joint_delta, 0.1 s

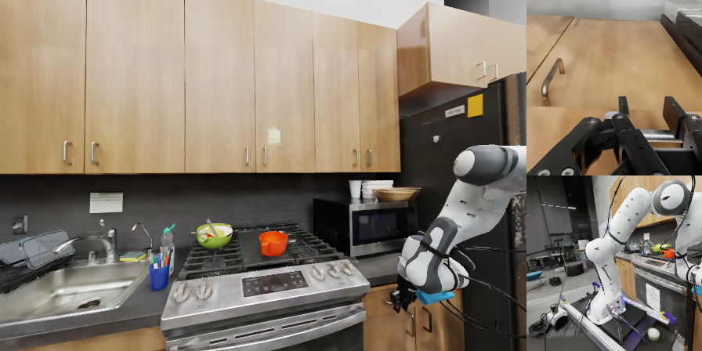R joints -70 44 16 -122 -34 178 -3, 404 -437 41, 24 -11 -96, 40 92 -1, 39. Camera 173 474 605, 80 -60 3, -60 -80 -1

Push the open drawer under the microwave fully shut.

R517547513582534476491499
